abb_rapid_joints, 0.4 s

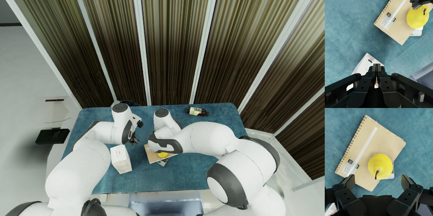R joints 8 7 26 -133 -4 139 29, 429 35 162, -1 0 -100, -60 -80 1, 85. L joints -2 -22 -3 -151 -1 129 -16, 394 219 243, -1 0 -100, -54 -84 0, 1. Camera -45 15 1099, 64 2 -77, 2 -100 -1
T_ROB_R: MoveAbsJ [7.6,7.3,25.7,-133.2,-4.5,138.9,28.7], vmax, fine, tool0;
T_ROB_R: g_MoveTo 84.5;
T_ROB_L: MoveAbsJ [-1.7,-22.0,-3.0,-151.1,-1.2,128.8,-15.7], vmax, fine, tool0;
T_ROB_L: g_MoveTo 1.3;

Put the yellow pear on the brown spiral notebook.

T_ROB_R: MoveAbsJ [7.6,6.6,25.9,-133.7,-4.4,139.4,28.8], vmax, fine, tool0;
T_ROB_R: g_MoveTo 84.7;
T_ROB_L: g_MoveTo 0.2;
